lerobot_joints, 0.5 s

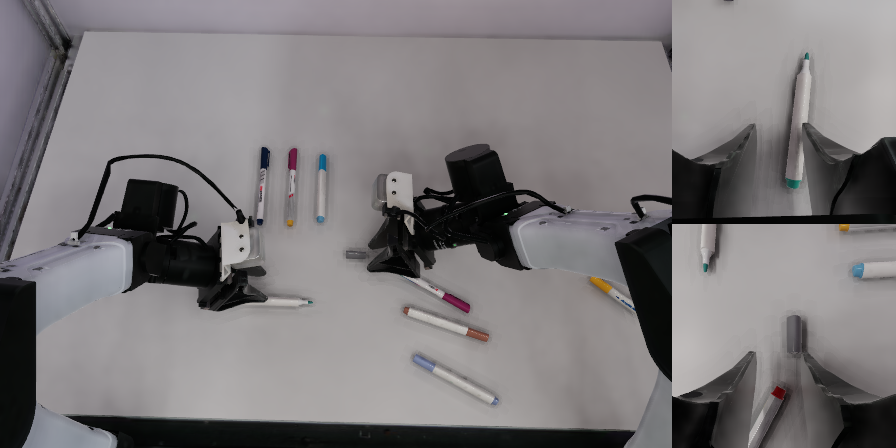R joints 27 112 56 9 -53 -38, 316 -8 39, 0 90 -44, 100 -2 -3, 31. L joints -6 92 38 -16 56 67, 266 158 39, 11 -85 -51, -99 -13 -1, 30. Camera -21 40 780, 46 1 -89, 3 -100 0
{"right_j1.pos": 26.8, "right_j2.pos": 112.2, "right_j3.pos": 55.9, "right_j4.pos": 9.0, "right_j5.pos": -52.7, "right_j6.pos": -38.2, "right_grip.pos": 33, "left_j1.pos": -5.8, "left_j2.pos": 92.3, "left_j3.pos": 38.3, "left_j4.pos": -16.5, "left_j5.pos": 56.0, "left_j6.pos": 66.8, "left_grip.pos": 32}

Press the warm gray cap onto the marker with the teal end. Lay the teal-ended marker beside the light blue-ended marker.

{"right_j1.pos": 28.8, "right_j2.pos": 114.3, "right_j3.pos": 58.2, "right_j4.pos": 12.9, "right_j5.pos": -49.7, "right_j6.pos": -34.5, "right_grip.pos": 34, "left_j1.pos": -4.3, "left_j2.pos": 97.8, "left_j3.pos": 43.7, "left_j4.pos": -32.1, "left_j5.pos": 62.4, "left_j6.pos": 83.8, "left_grip.pos": 33}
